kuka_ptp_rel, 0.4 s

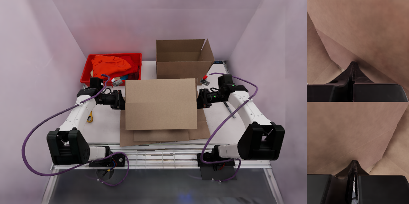R joints -2 80 61 -54 -54 -12, 252 -181 168, 20 79 -58, 40 -60 -69, 0. L joints 2 78 60 -52 52 8, 253 183 168, 24 -78 -57, -37 -62 69, 0. Camera -122 25 855, 51 2 -86, 0 -100 -2

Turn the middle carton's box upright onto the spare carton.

R: PTP_REL {A1 -1.63, A2 -22.04, A3 -15.58, A4 8.46, A5 -1.73, A6 -1.10}
L: PTP_REL {A1 0.07, A2 -22.43, A3 -15.02, A4 8.47, A5 0.20, A6 0.21}
